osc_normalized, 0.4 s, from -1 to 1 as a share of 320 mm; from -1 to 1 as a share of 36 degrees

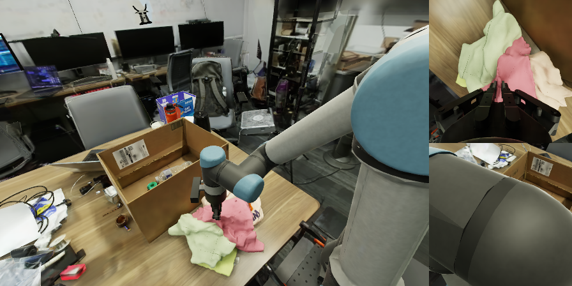R 426 69 121, -1 0 -100, 53 -85 -1, 10. Camera 170 406 765, 48 -65 -59, -83 -56 -5

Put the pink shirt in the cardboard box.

[0.002, 0.001, -0.002, 0.000, 0.000, 0.000, 1.00]
